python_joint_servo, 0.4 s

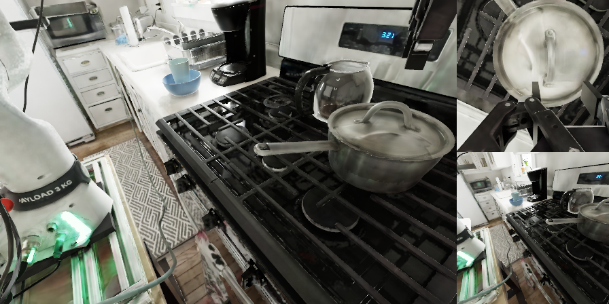R joints -20 18 -11 -95 3 113 29, 564 -322 259, -1 -1 -100, 87 50 -1, 50. Camera 147 -471 385, 37 69 -62, 83 -55 -11
arm.servo_j([-0.341, 0.307, -0.200, -1.657, 0.054, 1.966, 0.507])
arm.gripper.move(0.050)

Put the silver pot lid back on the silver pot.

arm.servo_j([-0.341, 0.304, -0.200, -1.657, 0.053, 1.965, 0.515])
